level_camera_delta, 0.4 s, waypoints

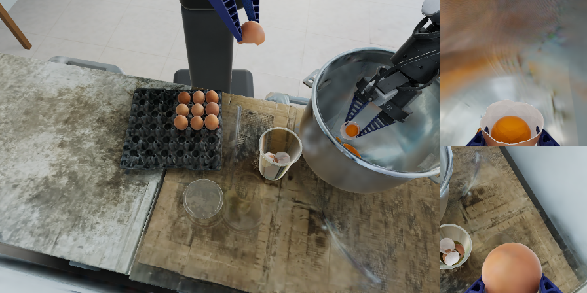R 42 305 350, 36 71 -60, -65 -27 -71, 38. L 309 574 341, -44 84 -33, -56 3 83, 37. Camera 783, 0 89 46, 100 0 0

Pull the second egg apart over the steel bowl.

R500500500500500500493 L499614534508501493490
